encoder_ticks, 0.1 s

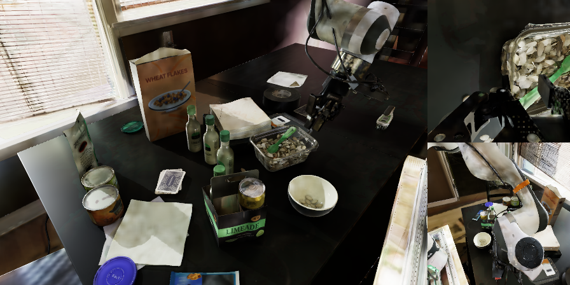R joints 30 41 -65 -141 81 118 -66, 375 -206 104, 23 36 -91, 47 78 42, 38. Camera 198 498 541, 51 -63 -59, -79 -61 -4
2387,2512,1306,444,2970,3387,1300,38

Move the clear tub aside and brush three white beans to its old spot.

2334,2562,1365,482,3008,3378,1279,39
